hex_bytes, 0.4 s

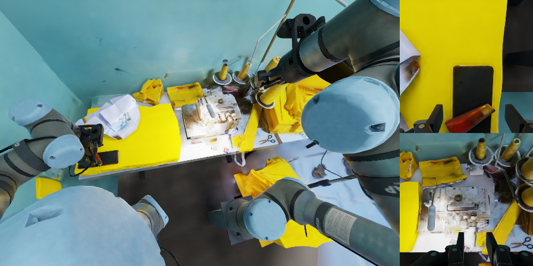R 237 311 370, -10 88 45, 98 0 21, 32. L -376 635 233, 8 100 1, 23 -1 -97, 80. Camera 740, 9 86 50, 99 -10 0

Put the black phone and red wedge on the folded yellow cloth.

800800800800800800A3980880590A8057E081913F
